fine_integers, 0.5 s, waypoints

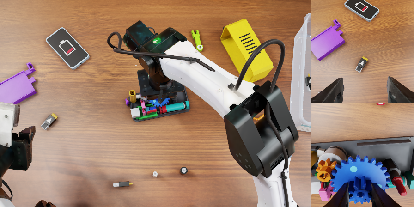R 322 9 66, 0 1 -100, 12 -99 -1, 22. L 200 307 185, 70 -10 -70, -14 -99 0, 43. Camera 19 35 906, 31 -2 -95, -1 -100 1
32154,865,6625,-31218,-1919,-65,2215,19988,30714,18523,28417,-1918,11844,4344

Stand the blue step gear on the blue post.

31741,664,7289,-31249,-2414,210,0,19984,30709,18517,28413,-1918,11835,4342
